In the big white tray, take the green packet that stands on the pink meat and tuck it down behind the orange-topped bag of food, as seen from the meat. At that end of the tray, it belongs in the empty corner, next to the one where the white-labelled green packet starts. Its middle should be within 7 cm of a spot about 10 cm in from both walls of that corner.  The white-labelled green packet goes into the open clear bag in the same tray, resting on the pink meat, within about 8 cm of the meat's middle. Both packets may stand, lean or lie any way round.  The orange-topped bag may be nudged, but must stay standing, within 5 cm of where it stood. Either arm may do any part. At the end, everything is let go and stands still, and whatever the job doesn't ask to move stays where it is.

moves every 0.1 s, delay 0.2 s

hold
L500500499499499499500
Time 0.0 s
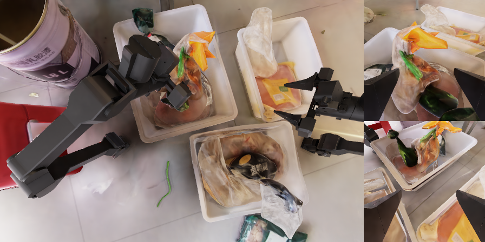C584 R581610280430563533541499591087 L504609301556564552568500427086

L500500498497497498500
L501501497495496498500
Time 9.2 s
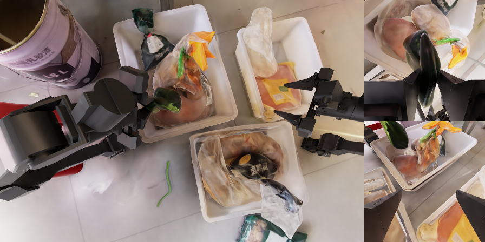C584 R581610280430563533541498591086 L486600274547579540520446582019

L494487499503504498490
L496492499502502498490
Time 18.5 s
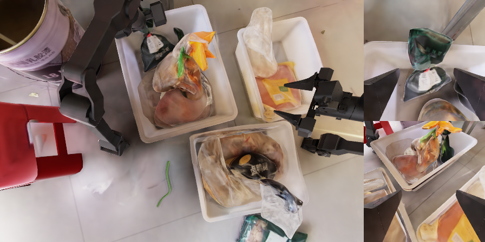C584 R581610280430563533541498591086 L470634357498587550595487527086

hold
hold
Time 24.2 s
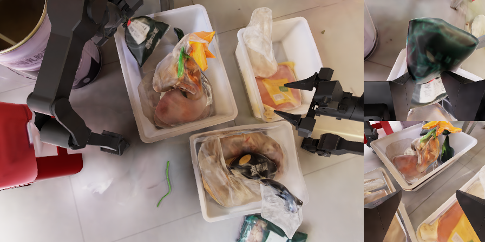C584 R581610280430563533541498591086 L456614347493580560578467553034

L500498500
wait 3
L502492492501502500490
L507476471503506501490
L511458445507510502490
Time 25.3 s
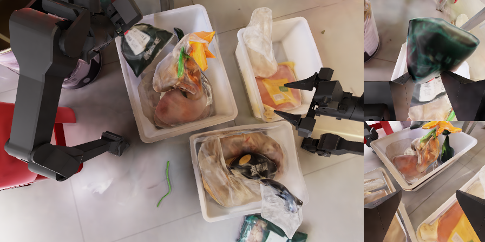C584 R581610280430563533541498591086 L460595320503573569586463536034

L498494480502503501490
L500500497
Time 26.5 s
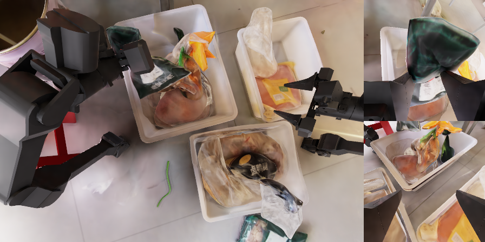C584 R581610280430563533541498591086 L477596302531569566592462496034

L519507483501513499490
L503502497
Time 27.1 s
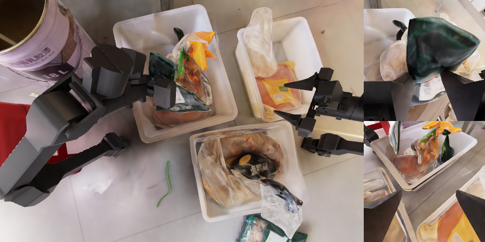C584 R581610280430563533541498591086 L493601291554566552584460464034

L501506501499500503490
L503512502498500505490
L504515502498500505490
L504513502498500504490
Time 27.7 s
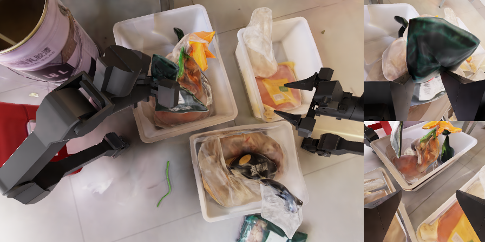C584 R581610280430563533541498591086 L494605292550570551586464465034

L503516502498500505490
L503513502498500505490
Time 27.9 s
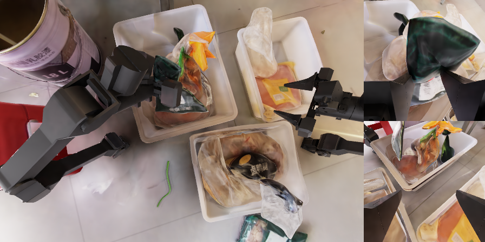C584 R581610280430563533541498591086 L495609293547573549588467465034

L503514502498501505490
L503514502498500505490
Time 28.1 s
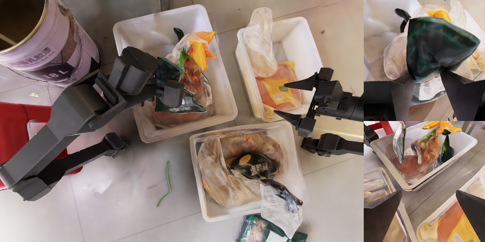C584 R581610280430563533541498591086 L495611293545575549589469466034

L502515502499500505490
L502514503499500505490
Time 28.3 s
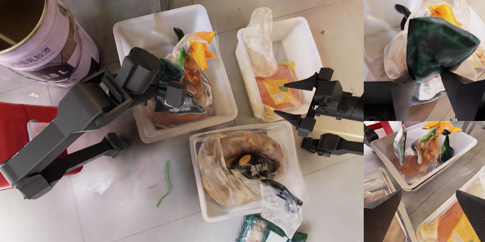C584 R581610280430563533541498591086 L496614293542577547590472466034

L502514503498500505490
L502515502498500505490
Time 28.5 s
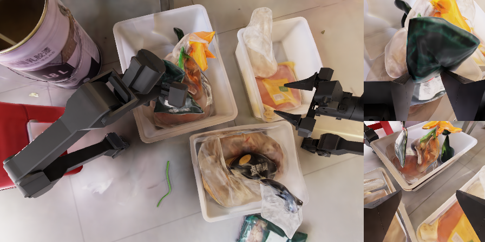C584 R581610280430563533541498591086 L496617294540579547591475466034

L502515502498500505490
L501514502498500505490
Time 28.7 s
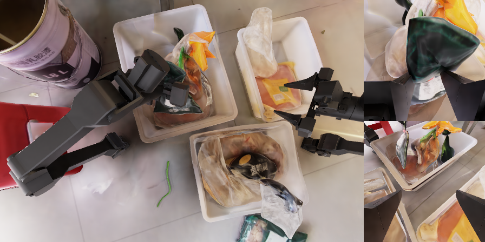C584 R581610280430563533541498591086 L497620294537581546591477467034

L501508501
L501507501499500502490
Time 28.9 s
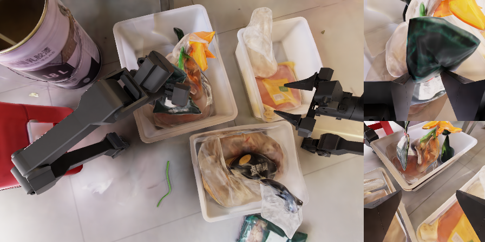C584 R581610280430563533541498591086 L497623295534583545592480467034

L501508502500500502490
L501510503499500503490
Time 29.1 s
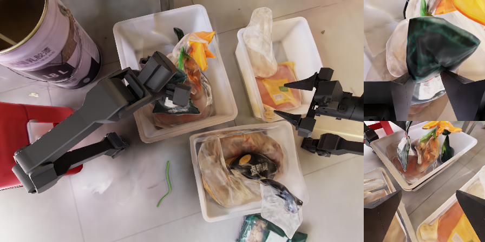C584 R581610280430563533541498591086 L497624295533583544592481467034

L500509502499500503490
L500509501499500503490
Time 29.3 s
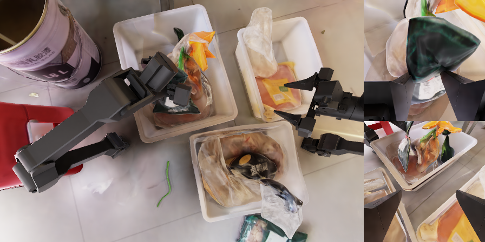C584 R581610280430563533541498591086 L497625295532584544593482467034

L500510501499499503490
L500509501498499503490
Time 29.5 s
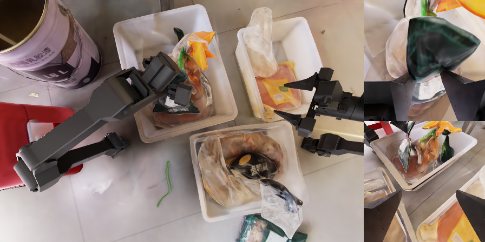C584 R581610280430563533541498591086 L498626296531584545593483467034

L499509501498500503490
L498510501498500503490
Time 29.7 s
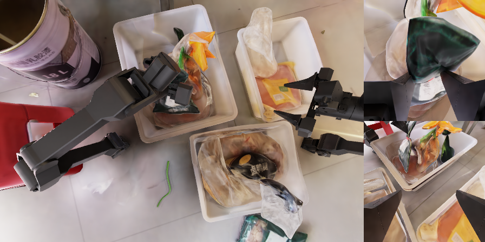C584 R581610280430563533541498591086 L498627297531584545593483468034

L499510500498500503490
L498511500498500503490
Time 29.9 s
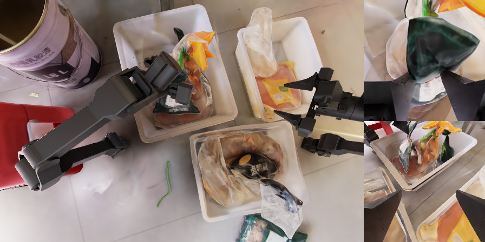C584 R581610280430563533541498591086 L498627297530584545593483468034

L499510501498500503490
L498510500498500503490
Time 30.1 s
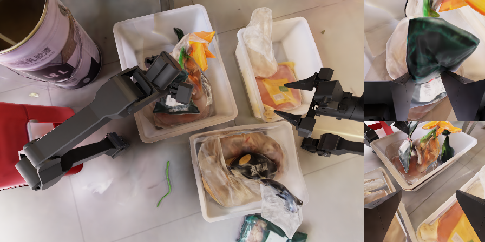C584 R581610280430563533541498591086 L498628298530584545594484469034

L498510500498500503490
L498510500498500503490
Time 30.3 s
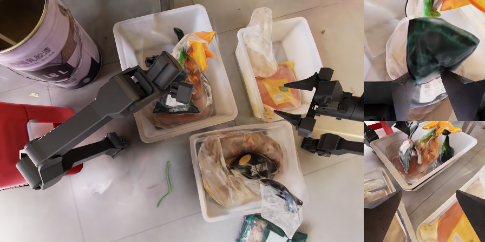C584 R581610280430563533541498591086 L498629298529585545594484469034

L499510500498500503490
L499510500498499503490
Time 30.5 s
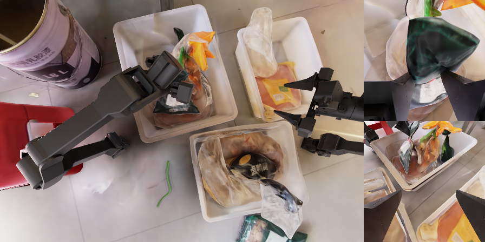C584 R581610280430563533541498591086 L498629299529585544594485469034

L498510500498499503490
L498510501498500503490
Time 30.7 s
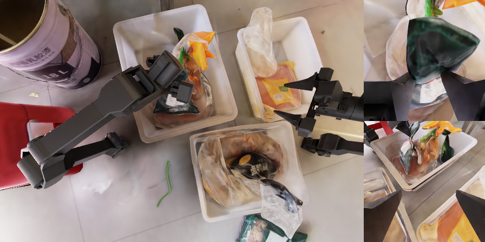C584 R581610280430563533541498591086 L498630299528585544594485469034

L499510499498500503490
L499508498498500503540
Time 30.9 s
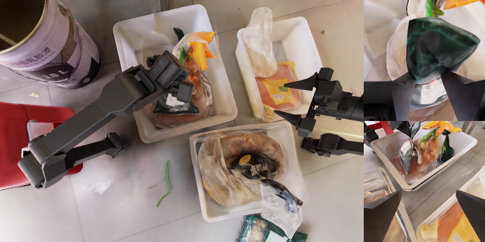C584 R581610280430563533541498591086 L498631300527585545594486470034

L498507497498500502540
L499507497498501502540
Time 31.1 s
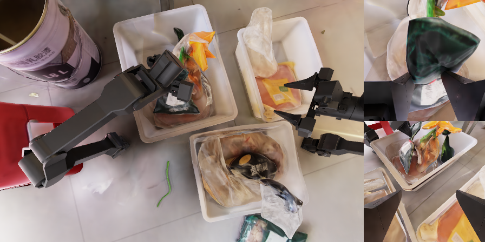C584 R581610280430563533541498591086 L498631300526585545595487470036

L499504499498500501528
L500501500500500500508
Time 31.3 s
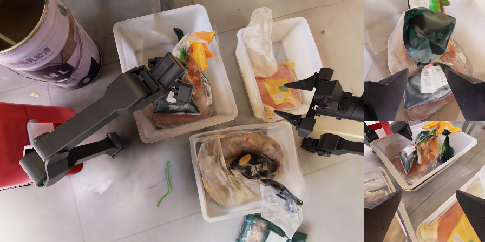C584 R581610280430563533541498591086 L497634299524587542595489470068

L500501499500500500505
hold
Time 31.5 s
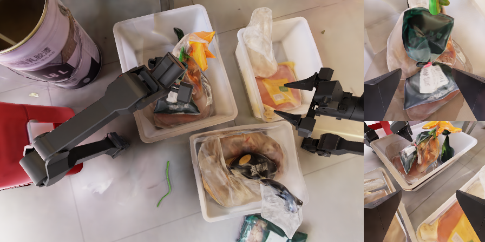C584 R581610280430563533541498591086 L497634299524588542595488470087

hold
hold
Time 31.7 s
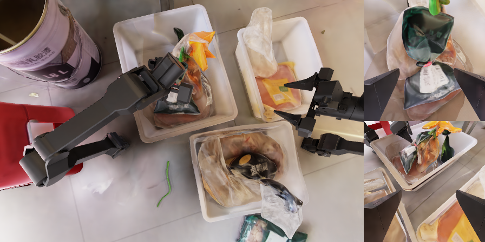C584 R581610280430563533541498591086 L497634299524588542595489470085

hold
hold
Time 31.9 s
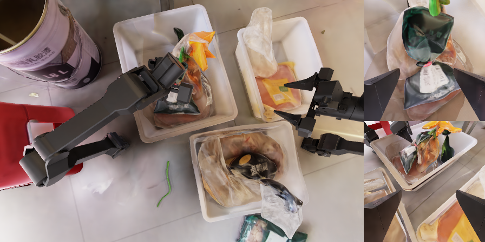C584 R581610280430563533541498591086 L497634299524588542595489470085

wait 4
L498489496
L493467487
L487448478
L486455479
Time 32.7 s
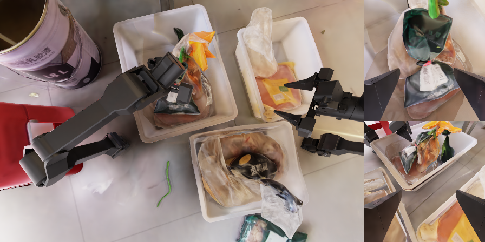C584 R581610280430563533541498591086 L496629297524588542595489470085

L492479489
L497496498
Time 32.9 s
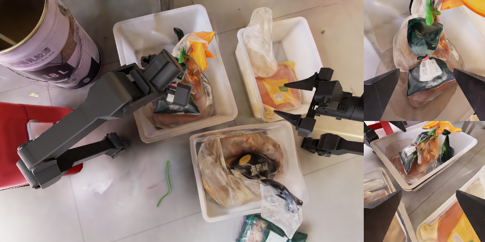C584 R581610280430563533541498591086 L493618292524587542595488470085

hold
hold
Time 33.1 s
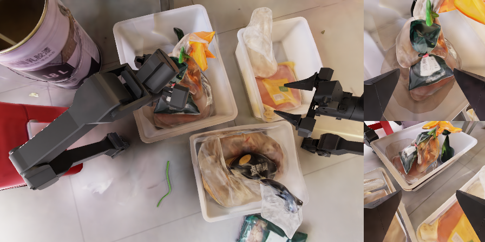C584 R581610280430563533541498591086 L493617291524587542595488470085

hold
hold
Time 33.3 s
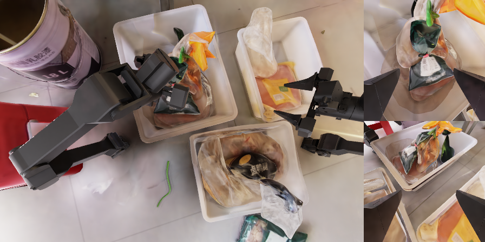C584 R581610280430563533541498591086 L493617291524587542595488470085

hold
hold
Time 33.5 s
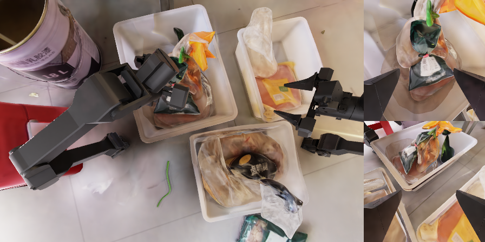C584 R581610280430563533541498591086 L493617291524588542595488470085

hold
hold
